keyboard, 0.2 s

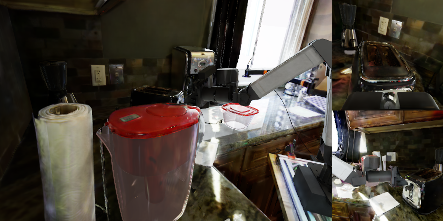R 100 244 744, -78 13 62, 59 -19 78, 0. Camera 401, 1 37 93, 100 -4 0

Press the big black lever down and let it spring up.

> a2 f7 s1 l1
